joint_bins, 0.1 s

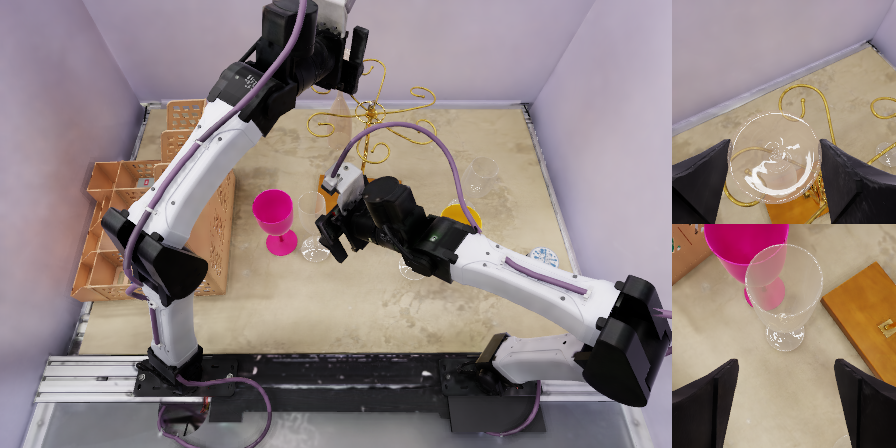R joints 50 76 56 -10 0 0, 254 4 192, 54 66 -52, 77 -63 0, 78. L joints -35 112 130 -34 -7 -1, 471 -3 397, 84 -46 -28, -48 -88 -1, 71. Camera -112 9 859, 48 0 -88, 0 -100 0

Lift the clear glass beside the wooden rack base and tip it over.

128 128 128 128 128 128 227 130 129 130 127 130 129 151
